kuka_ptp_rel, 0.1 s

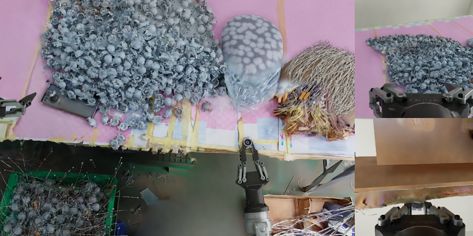R joints -61 59 -19 84 -166 -40 -38, 493 -137 12, 97 16 18, -17 99 1, 23. L joints 103 -9 -75 -99 -72 35 23, 533 448 233, 74 -31 -60, -36 -93 3, 101. Camera 121 38 1156, 36 2 -93, 6 -100 0

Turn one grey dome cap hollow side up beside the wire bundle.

R: PTP_REL {A1 0.34, A2 -0.31, A3 -0.63, A4 0.14, A5 0.12, A6 0.13, A7 -0.49}
R: GRIP(36.0)
